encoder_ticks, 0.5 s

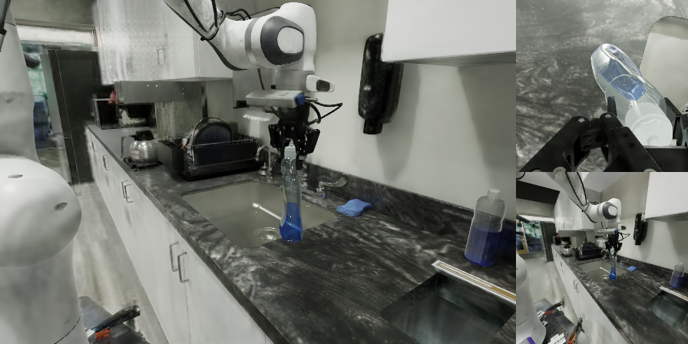R joints -4 -3 -9 -119 0 117 -3, 524 -118 231, 1 1 -100, 19 98 2, 45. Camera -101 -449 411, 79 55 -27, 57 -82 0
1999,2018,1951,690,2052,3383,2019,45

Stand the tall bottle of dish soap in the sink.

2068,2115,2020,798,2057,3373,2157,6
